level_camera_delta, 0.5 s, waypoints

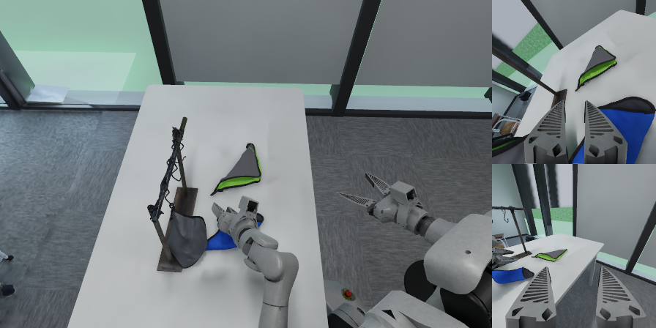R 350 890 592, -53 37 76, 82 0 57, 119. L -84 1007 576, -37 59 71, 85 53 0, 48. Camera 1107, 0 79 61, 100 0 0

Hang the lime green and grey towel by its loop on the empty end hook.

L482522630454544485483
